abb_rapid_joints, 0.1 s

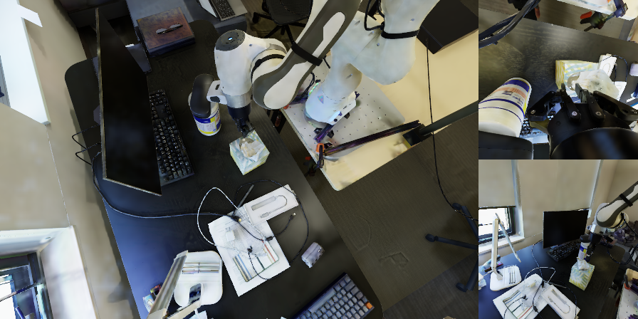R joints 13 -9 -23 -156 17 144 -26, 385 -29 175, -1 23 -97, -5 97 23, 30. Camera 562 235 873, -16 -24 -96, -87 49 2
MoveAbsJ [13.0,-9.5,-23.3,-156.1,17.1,144.1,-25.8], vmax, fine, tool0;
g_MoveTo 29.8;

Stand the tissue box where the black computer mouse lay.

MoveAbsJ [13.8,-7.2,-23.4,-156.1,19.8,146.2,-26.9], vmax, fine, tool0;
g_MoveTo 29.7;
